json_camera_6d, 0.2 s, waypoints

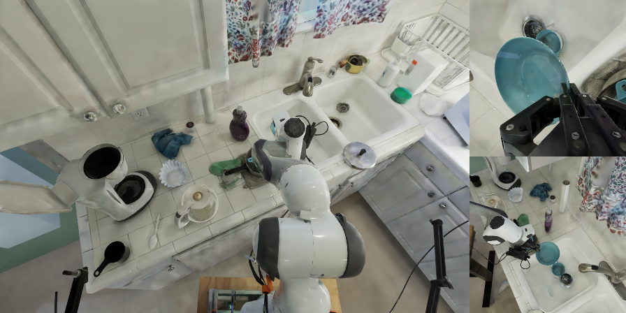R 217 -77 1096, 7 4 100, -42 91 -1, 3. Camera 1205, -1 -51 -86
{"arm": {"position": [0.217, -0.077, 1.096], "rotation": [0.903, 0.421, -0.082, -0.423, 0.906, -0.010], "gripper": 0.003}}

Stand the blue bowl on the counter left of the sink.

{"arm": {"position": [0.176, -0.051, 1.051], "rotation": [0.957, 0.286, -0.035, -0.284, 0.957, 0.052], "gripper": 0.000}}
